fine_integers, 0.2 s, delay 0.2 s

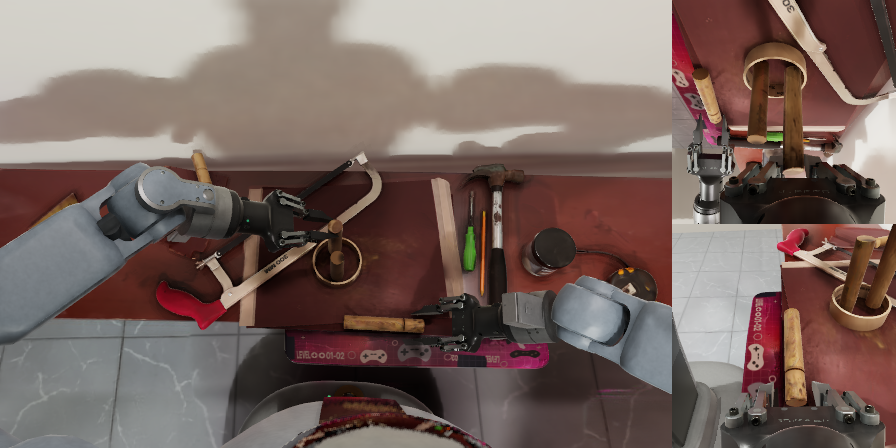R 251 -115 27, 1 71 -70, 100 -1 0, 41. L 384 37 150, 10 -81 -57, 99 11 1, 23. Camera 109 20 993, 32 1 -95, 4 -100 0
25059,-11508,2715,-17625,-17456,-7427,4146,38424,3673,14960,15357,17107,-7863,2330

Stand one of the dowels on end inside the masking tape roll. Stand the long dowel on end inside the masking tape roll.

25046,-11604,2510,-17669,-17444,-7412,4242,38341,3718,14025,15348,17167,-7916,0
